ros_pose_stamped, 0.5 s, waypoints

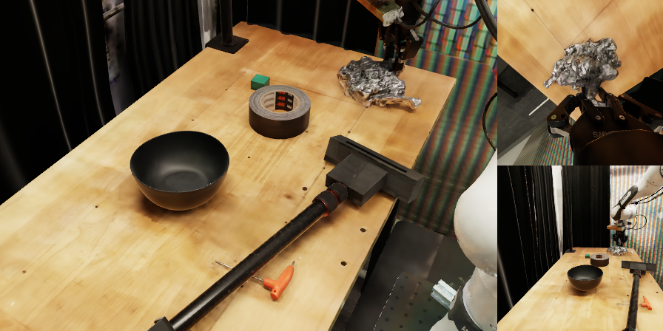R 367 -511 59, 0 0 -100, 80 -59 0, 33. Camera 77 490 639, 42 -61 -67, -83 -56 0
pose: {position: {x: 0.3673, y: -0.5108, z: 0.0585}, orientation: {x: -0.893, y: -0.451, z: 0.002, w: 0.001}}
gripper: {position: 0.0332}

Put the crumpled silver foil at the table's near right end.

pose: {position: {x: 0.3669, y: -0.5123, z: 0.0566}, orientation: {x: -0.891, y: -0.453, z: 0.000, w: 0.003}}
gripper: {position: 0.0000}
